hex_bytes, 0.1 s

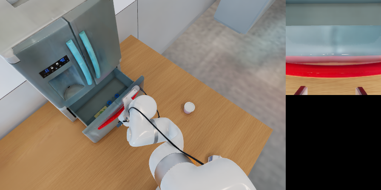R -62 785 282, -27 93 24, 68 0 74, 57. Camera 952, 1 90 44, 100 -1 0

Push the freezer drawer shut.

87380C8117FC80E8075C5
